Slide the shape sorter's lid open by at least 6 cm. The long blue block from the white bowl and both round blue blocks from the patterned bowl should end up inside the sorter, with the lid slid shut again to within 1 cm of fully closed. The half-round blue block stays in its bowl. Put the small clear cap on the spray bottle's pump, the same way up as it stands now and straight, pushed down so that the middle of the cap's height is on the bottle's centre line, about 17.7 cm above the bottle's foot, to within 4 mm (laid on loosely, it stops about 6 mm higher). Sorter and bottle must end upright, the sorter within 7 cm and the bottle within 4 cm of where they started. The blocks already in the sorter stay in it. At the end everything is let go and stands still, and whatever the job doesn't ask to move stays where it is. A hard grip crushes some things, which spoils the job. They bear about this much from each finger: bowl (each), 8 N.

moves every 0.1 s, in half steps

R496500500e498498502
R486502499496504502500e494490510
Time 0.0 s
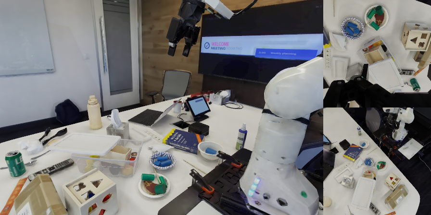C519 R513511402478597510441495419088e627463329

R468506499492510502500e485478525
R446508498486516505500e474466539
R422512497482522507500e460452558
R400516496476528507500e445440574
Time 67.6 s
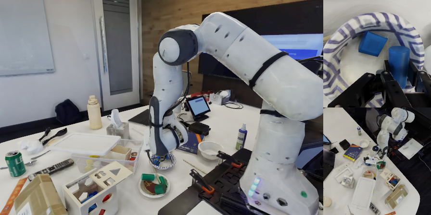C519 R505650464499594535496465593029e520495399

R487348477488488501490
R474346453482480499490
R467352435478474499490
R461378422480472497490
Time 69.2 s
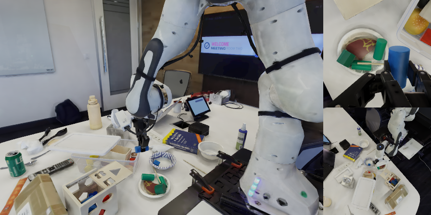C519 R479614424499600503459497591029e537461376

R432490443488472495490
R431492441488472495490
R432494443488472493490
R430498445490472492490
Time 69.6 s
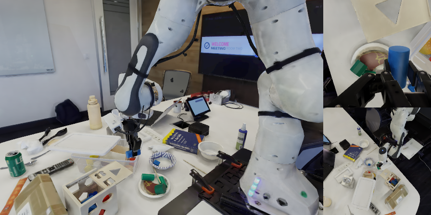C519 R471612412502600496449505586029e536461374

R430502445490472492490
R428508447490472492490
R428512447490474492490
R428514447492474492490
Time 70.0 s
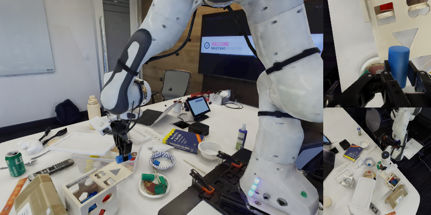C519 R463611401507599490440512579029e534463372

R426516447492474490490
R426516447494476490490
R424516447494476492490
R424516447494478492490
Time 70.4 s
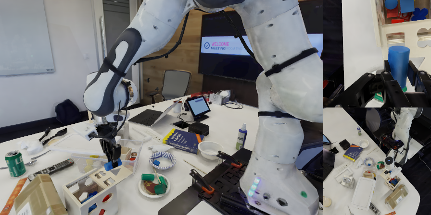C519 R455611389512598486434519572029e530466370

R424518445494478492490
R428518451494480492490
R432518459496482494490
R441518469498486494490
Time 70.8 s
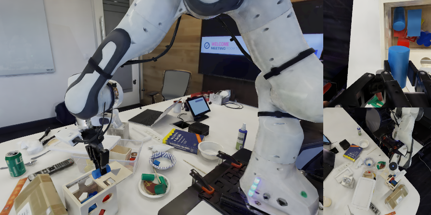C519 R447611380517597483429524566029e525470368

R453518484498490496490
R460516490500492498490
R462516492500494498490
R464514492
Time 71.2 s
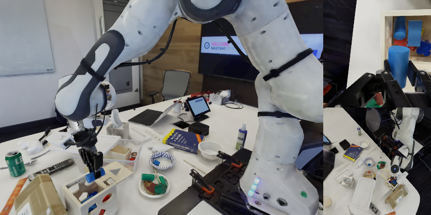C519 R444611376519597483427526564029e523473367

R466514491
R468514493
R470516493502496498490
R470514493
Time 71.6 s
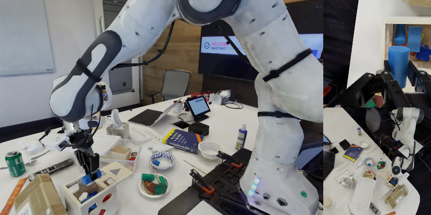C519 R442611373519597482426526562029e522474366

R470514493
R474514499
R476516503
R480516507
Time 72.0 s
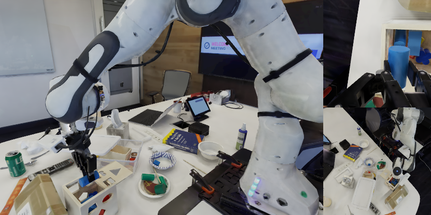C519 R441611372520596483426526562029e521475365

R482514509
R482514509
R482512509
R484512507
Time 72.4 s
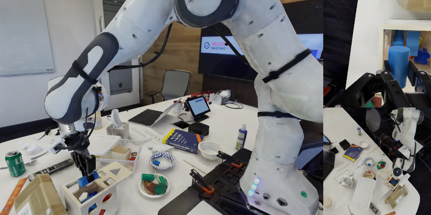C519 R439612372520597484426526562029e521476365

R488510507
R494506504
R498502502
hold
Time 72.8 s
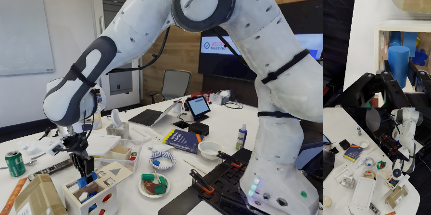C519 R438614373520597484426526562029e519478366

R502496498
R502496498
R502496498
R504496500
R504496500
R504496500
R504496500
R504496500
R506520500
R508544500
R508568500
